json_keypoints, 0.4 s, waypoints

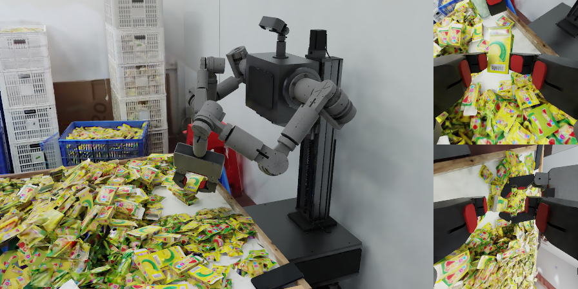R 394 80 207, 24 61 -76, 29 70 65, 106. L 421 132 109, -16 -63 -76, -82 52 -25, 29. Camera 903 1675 883, -32 -88 -34, -94 34 0
{"right": {"points": [364.5, 7.2, 297.3, 375.5, 36.0, 165.3, 411.6, 124.2, 247.7]}, "left": {"points": [440.9, 206.8, 200.9, 401.0, 144.5, 103.3, 441.3, 119.0, 115.6]}}

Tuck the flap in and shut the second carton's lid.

{"right": {"points": [368.2, 0.7, 316.3, 381.3, 30.4, 184.9, 421.8, 115.3, 268.2]}, "left": {"points": [427.9, 222.3, 176.8, 391.2, 134.2, 101.5, 426.9, 121.1, 109.4]}}
